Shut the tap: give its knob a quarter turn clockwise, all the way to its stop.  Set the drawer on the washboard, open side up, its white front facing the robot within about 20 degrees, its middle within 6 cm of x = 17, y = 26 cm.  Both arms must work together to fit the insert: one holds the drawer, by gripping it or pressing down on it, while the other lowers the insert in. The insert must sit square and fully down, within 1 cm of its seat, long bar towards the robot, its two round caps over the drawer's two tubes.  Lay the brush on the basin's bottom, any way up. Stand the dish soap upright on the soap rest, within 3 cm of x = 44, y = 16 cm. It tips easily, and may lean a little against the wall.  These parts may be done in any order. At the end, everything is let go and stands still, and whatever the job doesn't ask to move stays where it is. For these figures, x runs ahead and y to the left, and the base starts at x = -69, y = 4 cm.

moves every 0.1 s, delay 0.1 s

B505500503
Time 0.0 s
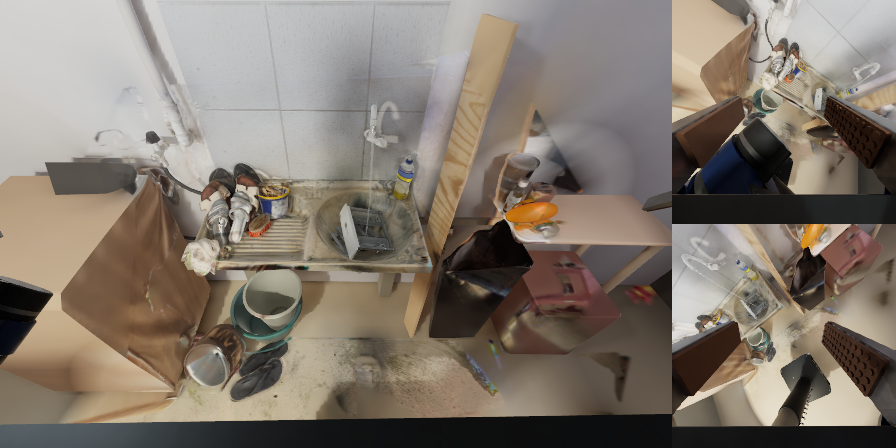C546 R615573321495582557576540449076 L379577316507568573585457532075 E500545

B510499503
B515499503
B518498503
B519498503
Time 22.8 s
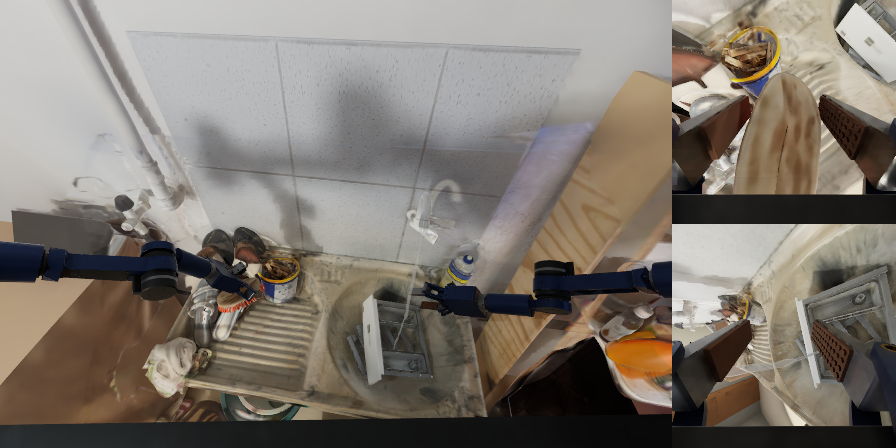C545 R555695362436564542564575483060 L435691372537588531567498425066 E500545

R474536488504494481500 L484463497505512495490
R482534479501495485500 L487471497503509496490
R485520489506498491500 L493486501501503499490
R487505500507500497500 L498497501
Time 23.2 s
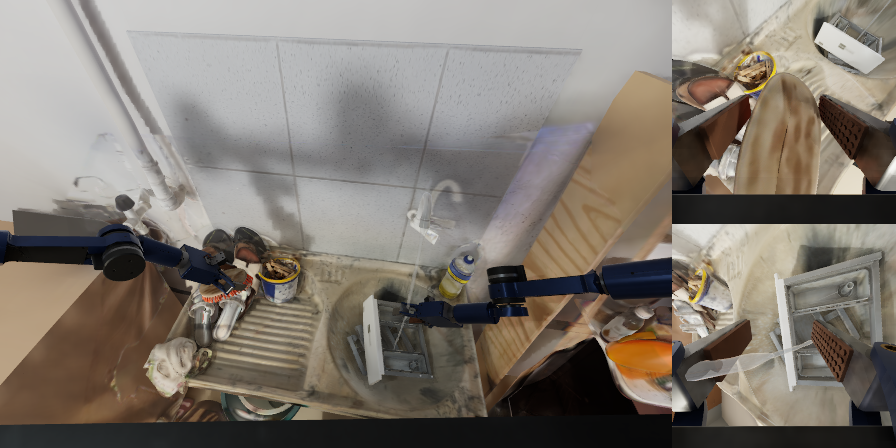C545 R547709357451578539582556491060 L429678371546583530554500416066 E500545

R481516495509498493500 L497491499502503498490
R480533486513499487500 L497491499502503498490
R476537479515501487500 L497497501
R477531477515502490500
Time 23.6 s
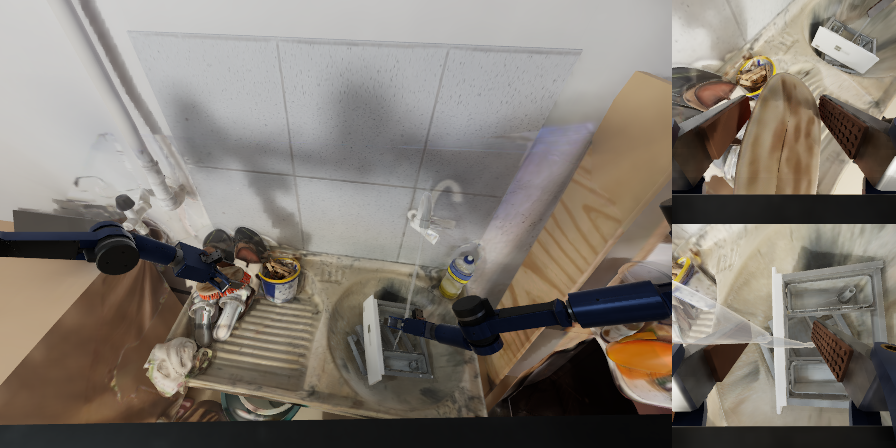C545 R541719354463576553590544500060 L428675370548582529551500414066 E500545

R479525476515503492500
R485517480511502494500
R488510483507501496500
R495505492504501498500
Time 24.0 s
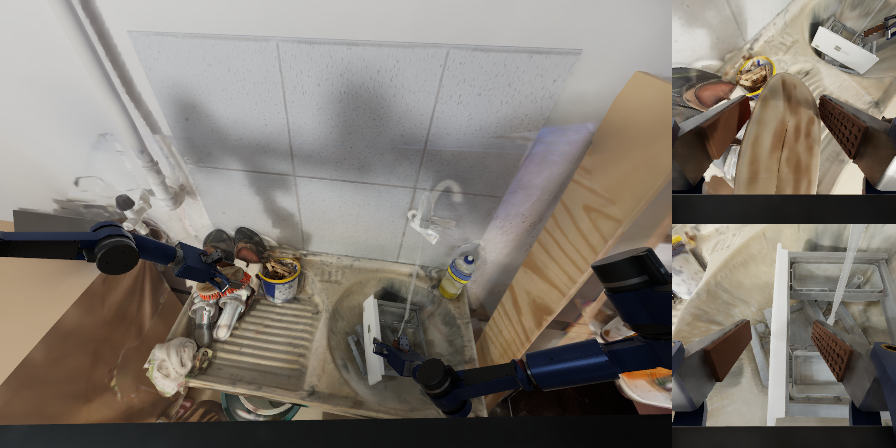C545 R535728346473569567594533504060 L428675370549582529551500414066 E500545

R497502495
hold
hold
hold
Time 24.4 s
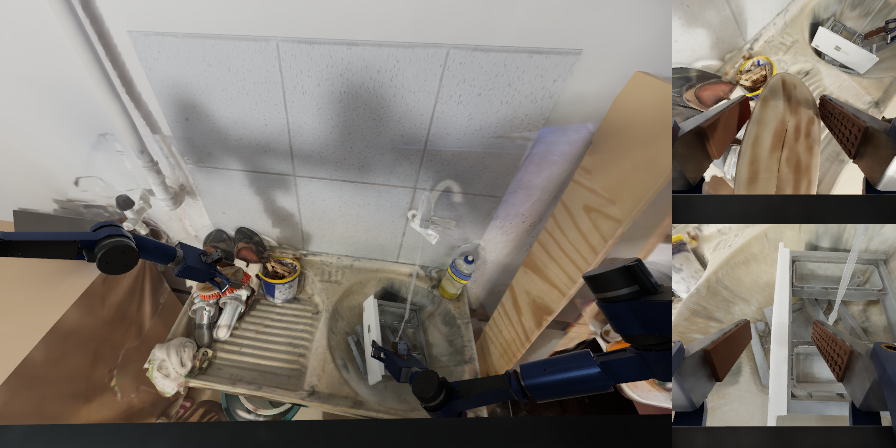C545 R534729345475567570595531504060 L428675370549582529551500414066 E500545

R498505507
R496510513
R493514517500501501500
R492518521
R493518520
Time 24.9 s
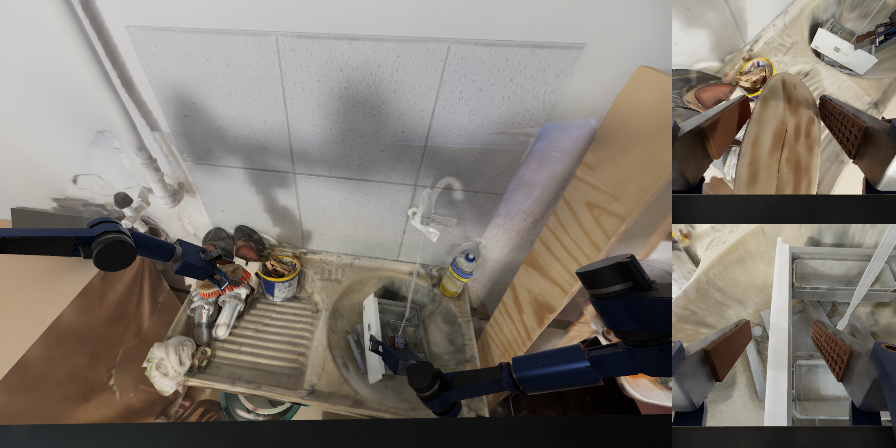C545 R533731351475567570595532504060 L429673370549582530551500414066 E500545

R494517517
R494515514 L500496500
R495513513 L500494499
R498508508501500501460 L500492499
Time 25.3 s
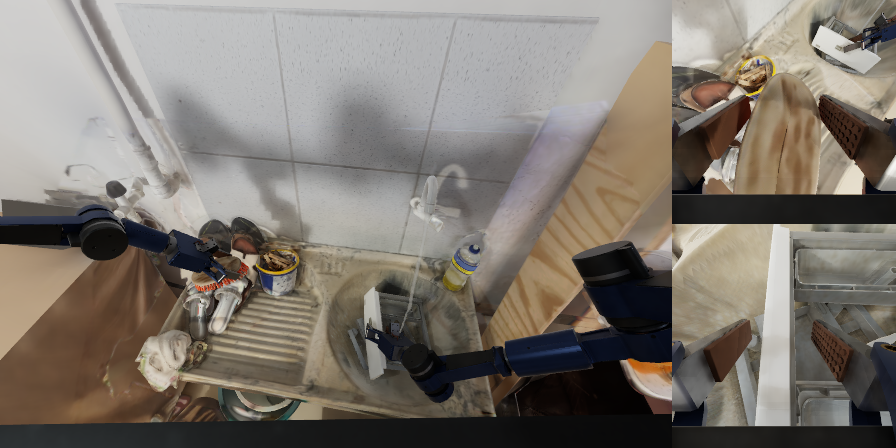C545 R532724359475566571595532504060 L430661371549582530552501414066 E500545

R499502502501500501460 L500491499
R500500499500500500460 L500490499
R500501500500500500472 L500492499
R500501500500500500472 L500495500
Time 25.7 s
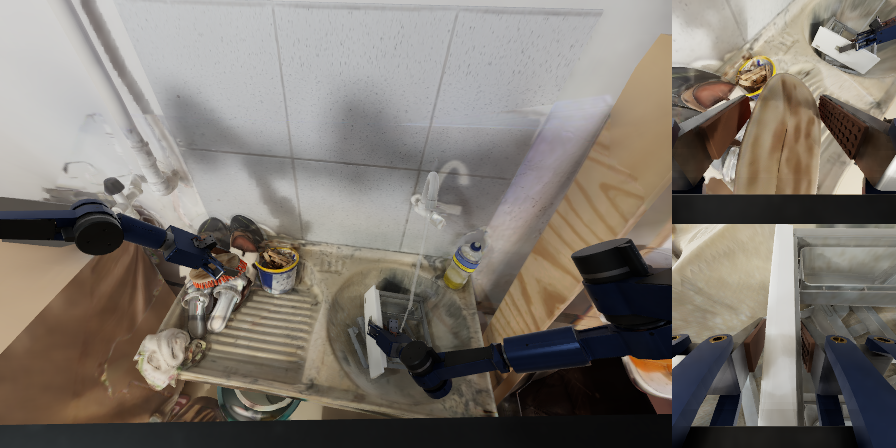C545 R529724361475565571594533503030 L428659372549582530551500414066 E500545

R499500500500500500472 L500497499
hold
hold
hold
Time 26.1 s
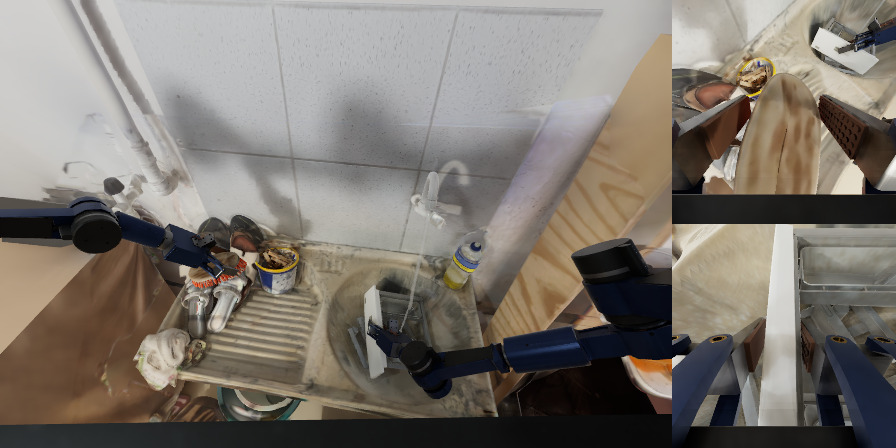C545 R529724361475565571594533503030 L428658372549582530551500414066 E500545

hold
R500489498
R499478497
R500465496
R500455496
R499453496
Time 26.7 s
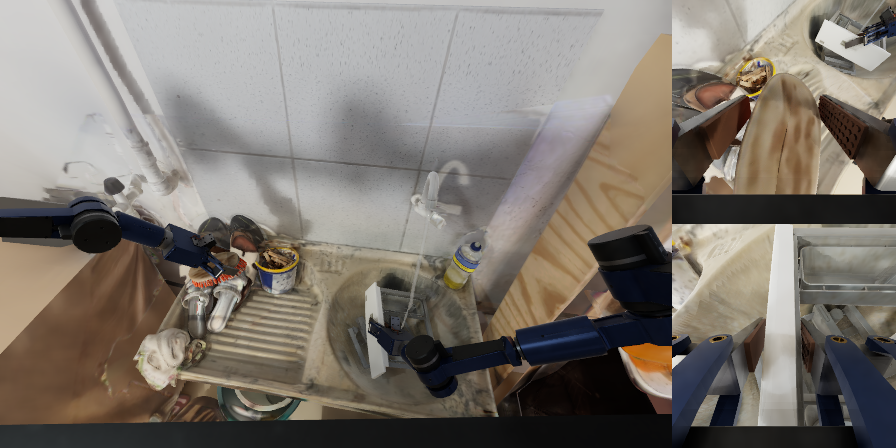C545 R529713358475566571594533503030 L428658372549582530551500414066 E500545

R499452496
R497453495499498499490
R494454494499497498490
R483471492496491496490
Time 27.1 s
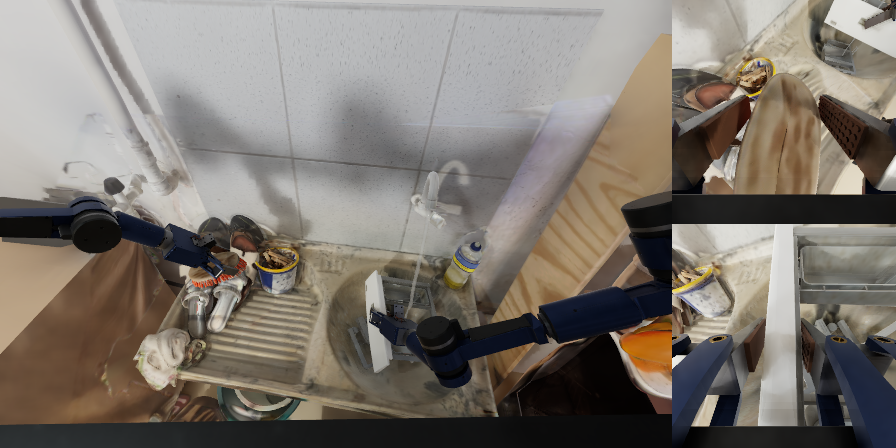C545 R527693355475567570595532504030 L428658372549582530551500414066 E500545

R473488490493484493490
R470494491493482493490
R467497491494481494490
R466499490494481495490
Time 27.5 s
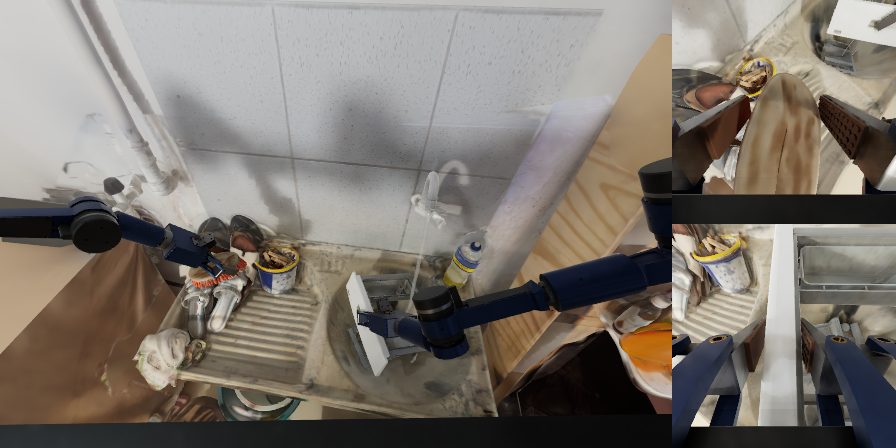C545 R516687350466576555594523525030 L428658372549582530551500414066 E500545

R465500490494481495490
R466501490495481496490
R467501490496482498490
R469501489496483499490
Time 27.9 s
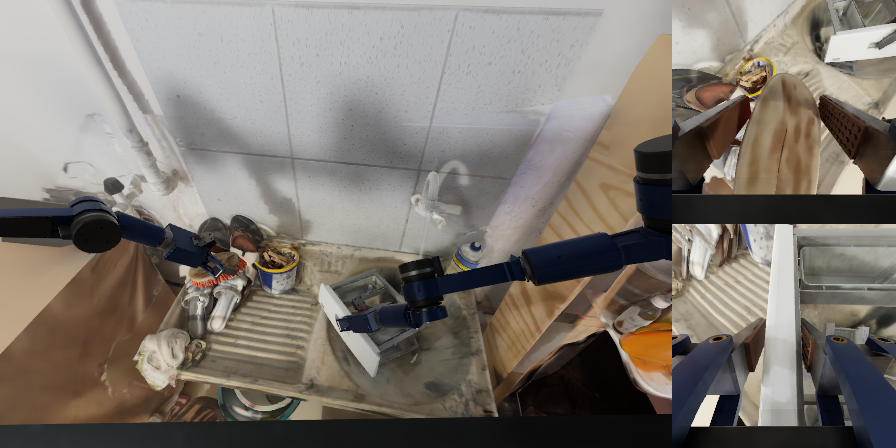C545 R501687345458583537583520552030 L428658372549582530551500414066 E500545

R469501488496483500490
R471500487497484501490
R472499486498485502490
R472499486498485503490
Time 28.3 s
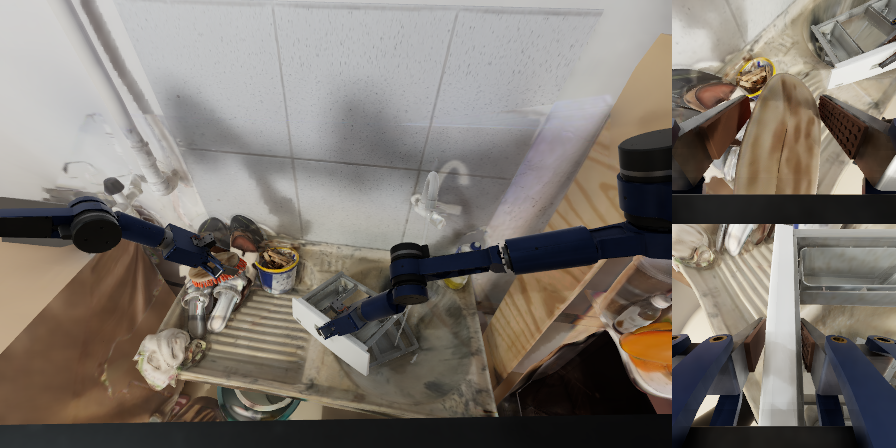C545 R489687340451584522569522569030 L428658372549582530551500414066 E500545

R472499487498485503490
R472501487498486503490
R470502487499486503490
R467505487499485503490
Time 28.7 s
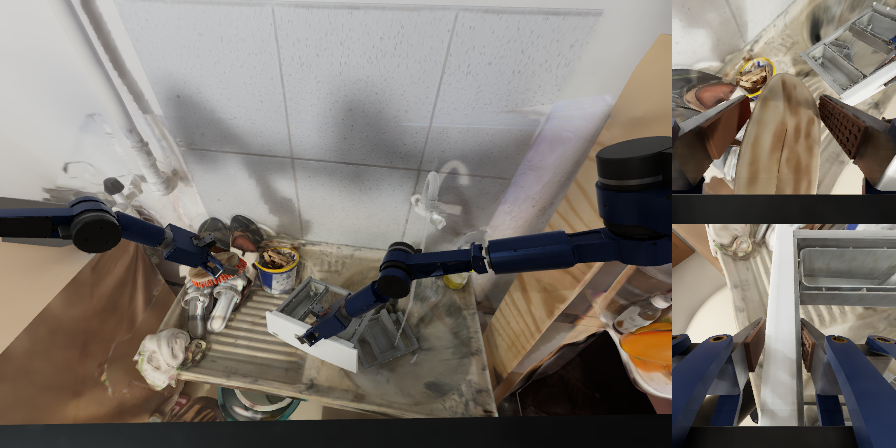C545 R475687334443582506545526585030 L428658372549582530551500414066 E500545

R468504487501485507490
R481502492500493504490
R493506499498499498490 L500502501
R484503495502493505490
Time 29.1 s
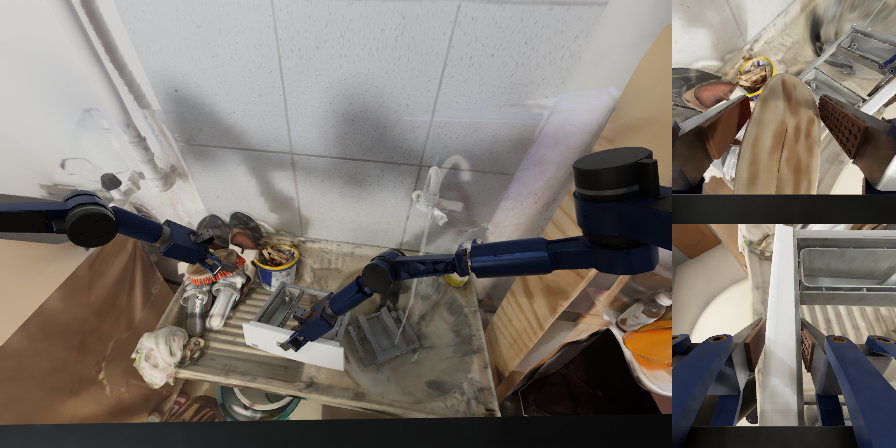C545 R468685327439579495529528592030 L431655369548582530553500415066 E500545

R484503494501493504490 L500497500
R493505499498499498490 L500494500
R494504502499498497490 L501493500
R484504494502493505490 L501492499
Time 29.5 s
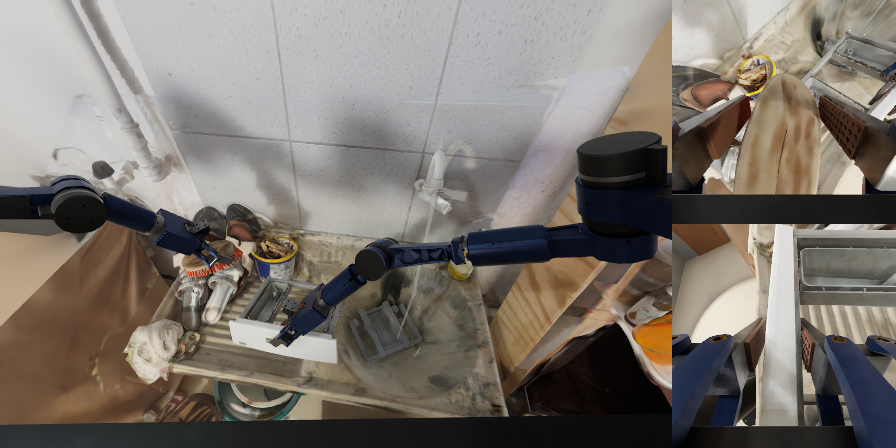C545 R464679325437578492523528593030 L432650369549582530552500415066 E500545

R484503494502494505490 L500491499
R494505498498499498490 L500491499
R495503502499498498490 L501491499
R495503502499498497490 L500490499
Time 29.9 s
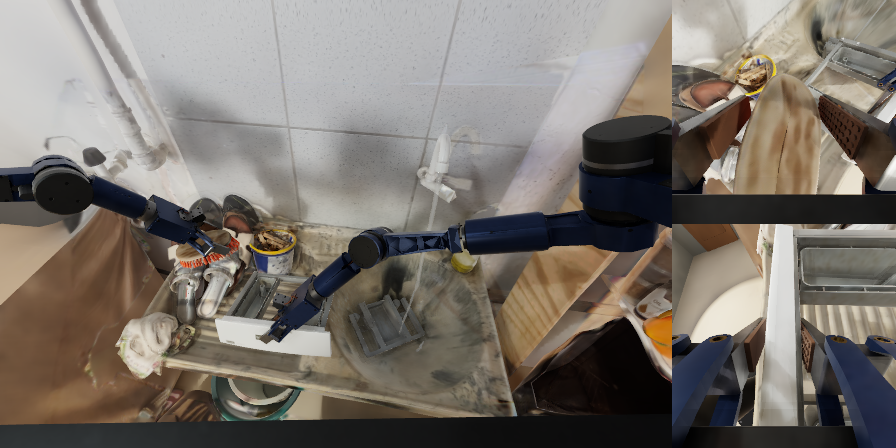C545 R456670323436576488516528595030 L428641368549582530552500414066 E500545

R491503498500497501490 L500490499
R489504498500496501490 L501490499
R489504496500496503490 L501490498
R491503497500497502490 L500490499
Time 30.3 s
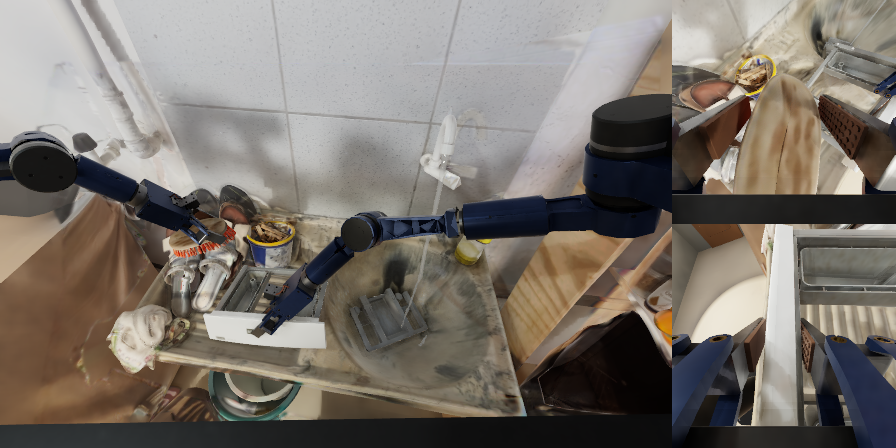C545 R460659325436575486511528595030 L436629371549582530551500414066 E500545

R495504500499499497490 L500490499
R497502501 L501490498
R498502501 L500490499
L500490499
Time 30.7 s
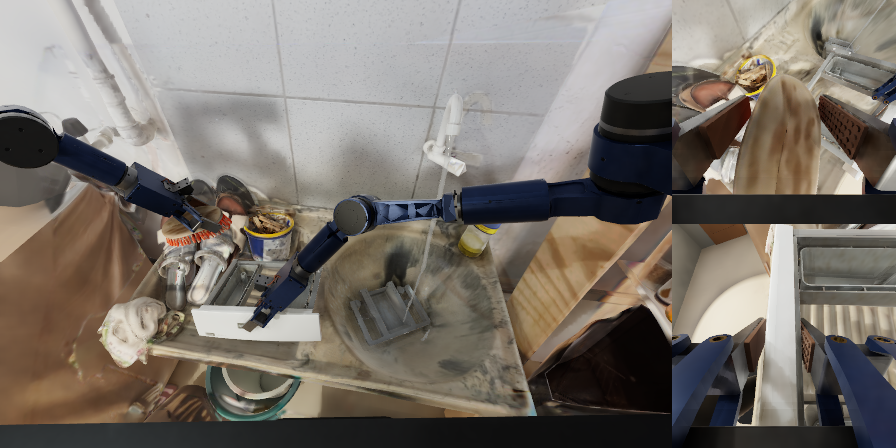C545 R452650325437576483509528596030 L430619372549582530552500414066 E500545

L500490498
L500491499
L500494499
L500497499
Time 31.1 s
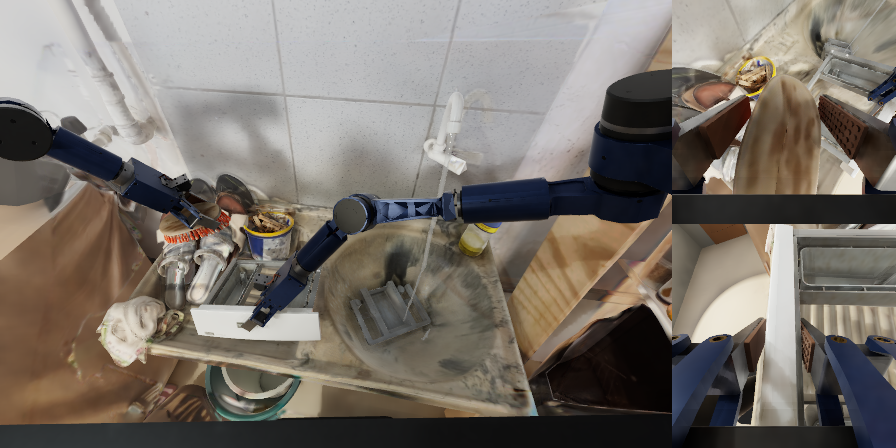C545 R452649325437576483509528596030 L430616371549582530551500414066 E500545

hold
hold
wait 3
R499508499
R499516498
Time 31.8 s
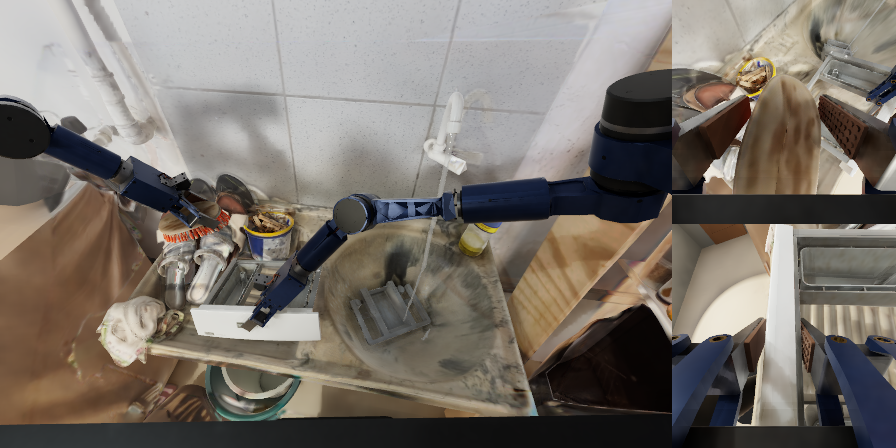C545 R452649325437576484509528595030 L430615371549582529551500414066 E500545

R499521499501499500490
R499522499
R500519499 L500497500
R500515500 L500494500
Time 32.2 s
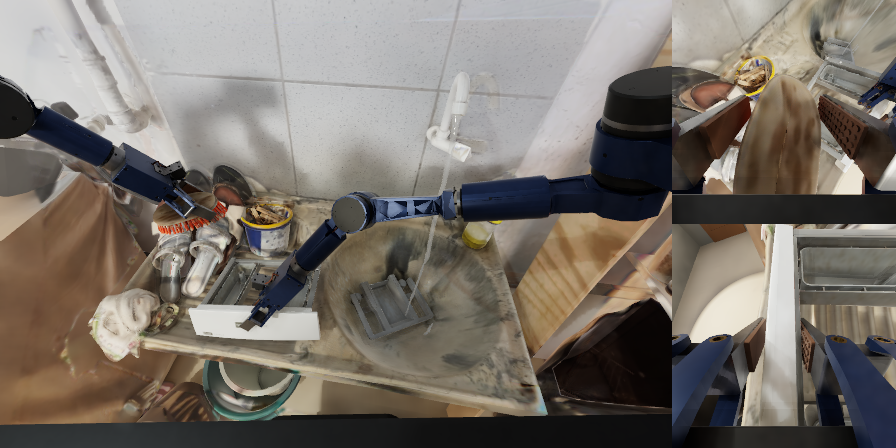C545 R454645324437576484509528596030 L432605370549582529551501414066 E500545

R499507500 L500492500
R500503500 L500492500
L500492499
L500494499
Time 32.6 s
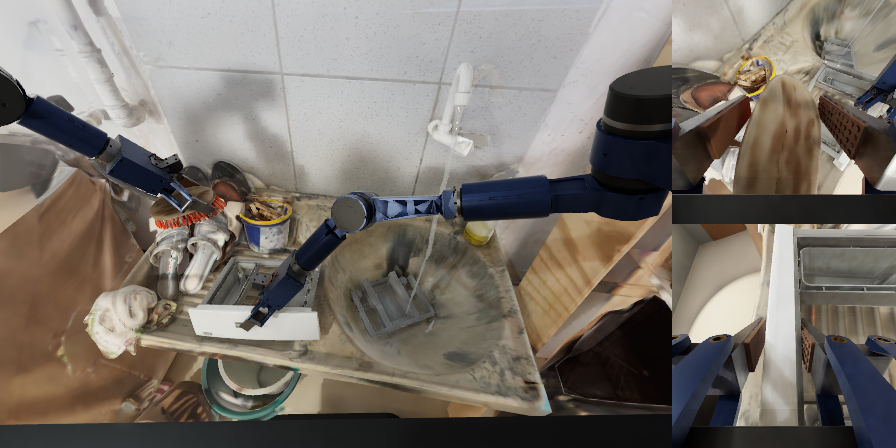C544 R451643325437576483508528596030 L429600372549582530551501414066 E500545

L500496500
L500498500
hold
hold
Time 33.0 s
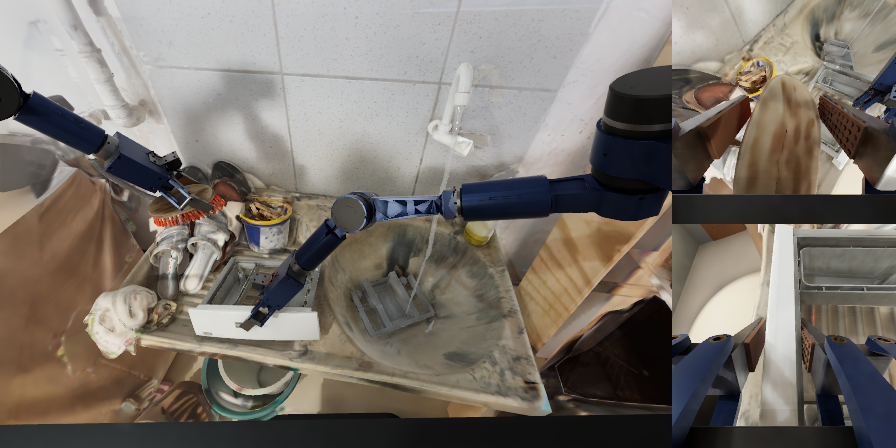C544 R451643325437576483508528596030 L429599372549582530551501414066 E500545

R500500500500500500521
R500500500500500500521
R500501500500500500519
R500501500500500500505
hold
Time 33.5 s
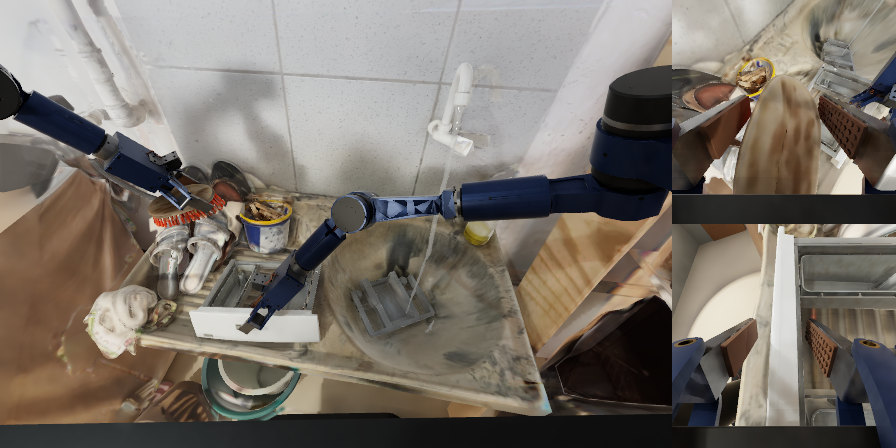C544 R451643325437576483508528596049 L429599372549582530551501414066 E500545

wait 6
R503490501
R507480502
R515465506
R521454507500501500500
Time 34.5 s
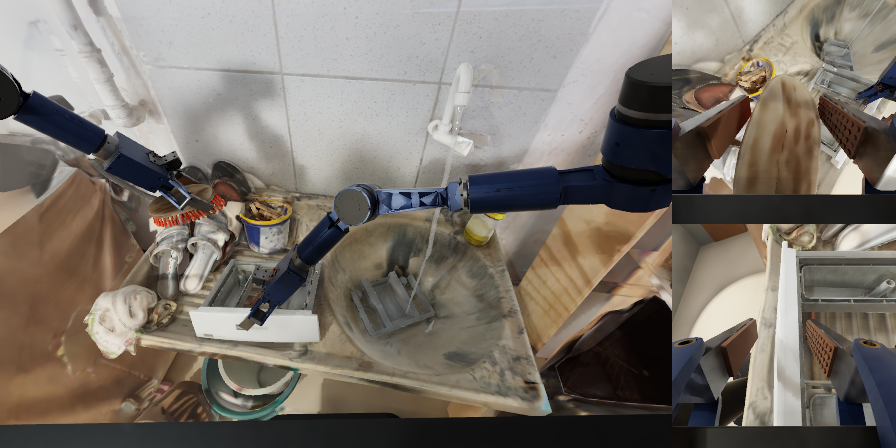C544 R453636325437576483507528596049 L429599372549582530551501414066 E500545

R536466517500508498500
R550481526500513496500
R557491527500514496496
R559498525500516496500
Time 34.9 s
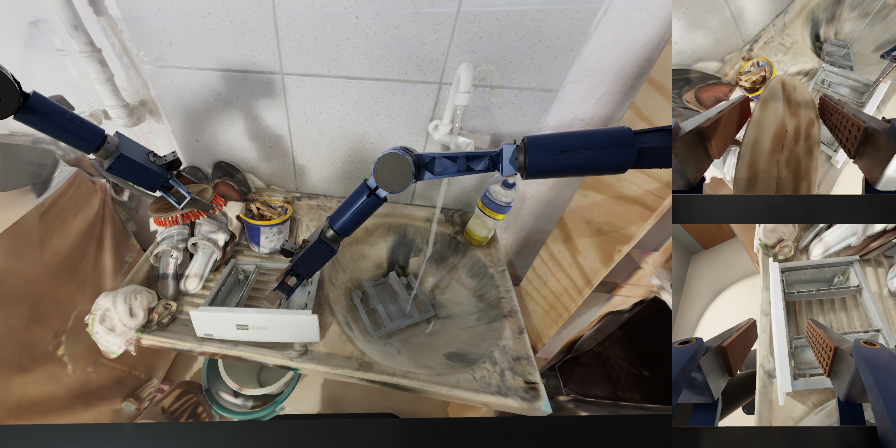C544 R467624331438578488519529594049 L429599372549582530551501414066 E500545

R559507523500517496500
R559514522500517496500
R557522518499517496500
R555528515499516497500
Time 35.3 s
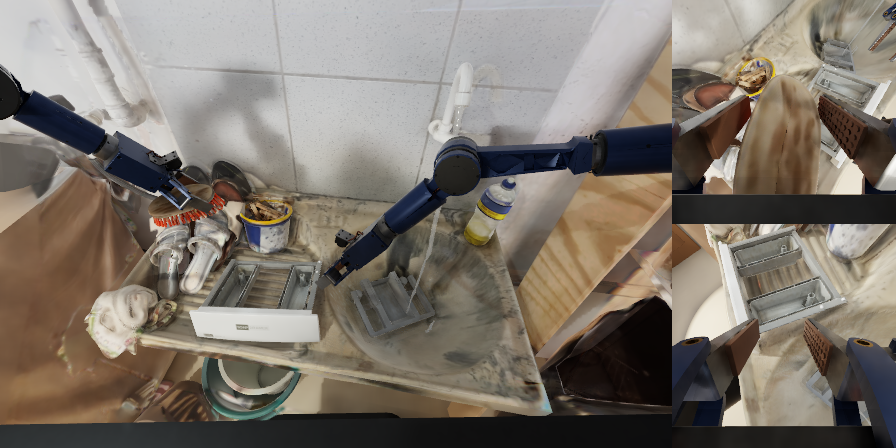C544 R496628342443582505547527584046 L429599372549582530551501414066 E500545

R554533512500515497500
R553537510500515496500
R551538508500514496500
R550538508500514497500
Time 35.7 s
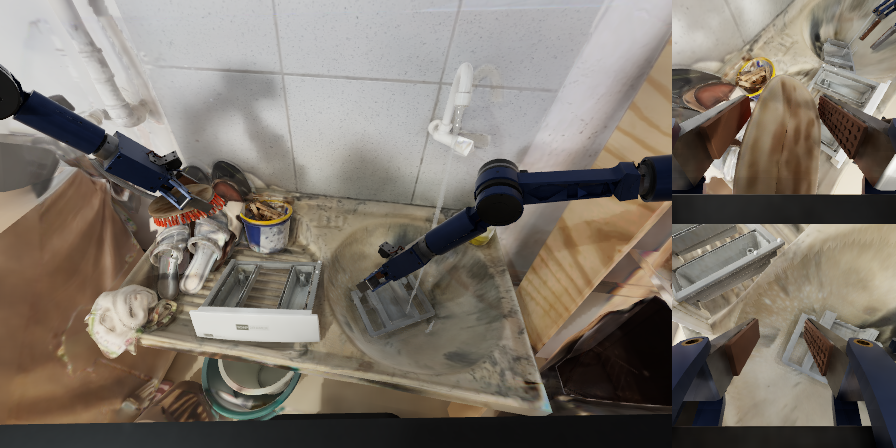C544 R519642347450585518566525571046 L429599372549582530551501414066 E500545

R550539507500515497500
R551539507500515497500
R550536506500514498500
R549533506501514498500
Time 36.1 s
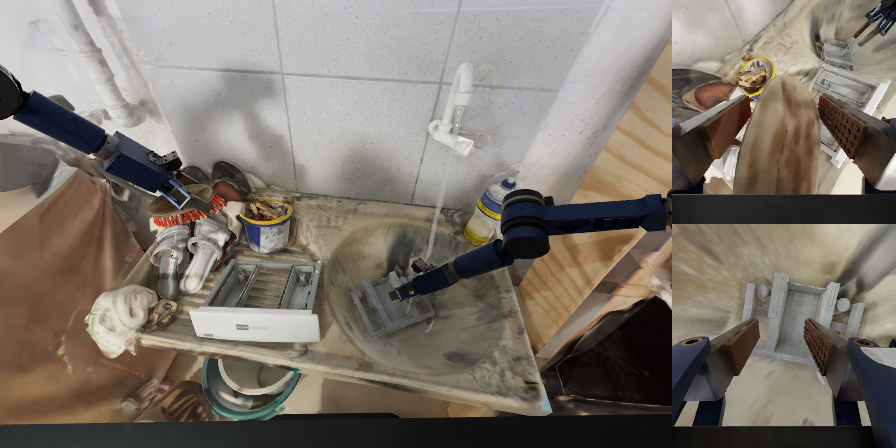C544 R540659351458586529582522554046 L429599372549582530551501414065 E500545

R537524504501510499500
R525516502500506499500
R513509501500503499500
R503503500
